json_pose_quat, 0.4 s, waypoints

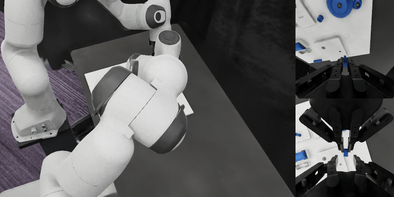R 478 147 123, 7 20 -98, 94 -33 0, 40. L 491 183 119, -20 -56 -81, 94 -34 0, 11. Camera 86 -585 1140, 24 54 -80, 91 -41 0
{"right": {"position": [0.478, 0.147, 0.123], "rotation": [0.063, -0.812, -0.573, -0.086], "gripper": 0.040}, "left": {"position": [0.491, 0.183, 0.119], "rotation": [0.179, 0.777, 0.547, -0.254], "gripper": 0.011}}

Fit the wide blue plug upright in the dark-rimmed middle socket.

{"right": {"position": [0.461, 0.076, 0.157], "rotation": [0.060, -0.812, -0.574, -0.086]}, "left": {"position": [0.486, 0.192, 0.119], "rotation": [0.165, 0.798, 0.516, -0.263], "gripper": 0.000}}
